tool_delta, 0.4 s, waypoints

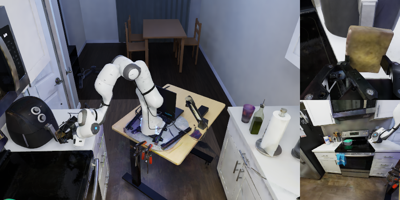R -600 1069 1134, -80 50 33, 38 1 92, 60. Camera 1160, 0 56 83, 100 0 0

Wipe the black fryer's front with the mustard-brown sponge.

R521511464499500499460
